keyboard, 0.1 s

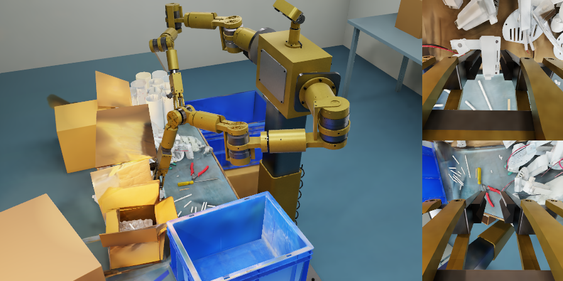R -139 1130 1806, 14 82 -55, -29 57 77, 23. L -238 1267 1477, -26 96 1, -20 -6 98, 31. Camera 1330, 0 56 83, 100 0 0

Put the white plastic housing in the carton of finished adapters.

L> a1 f4 s1 x31
